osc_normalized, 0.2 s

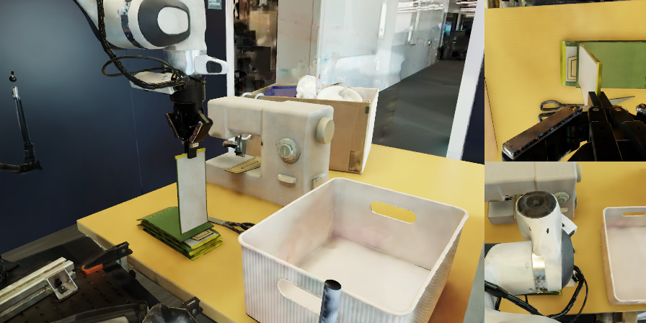R 499 86 242, 0 -1 -100, -9 100 -1, 4. Camera 73 -566 493, 63 70 -33, 75 -66 0

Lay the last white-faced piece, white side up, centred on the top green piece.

[0.000, 0.000, 0.000, 0.000, 0.000, 0.000, 0.99]
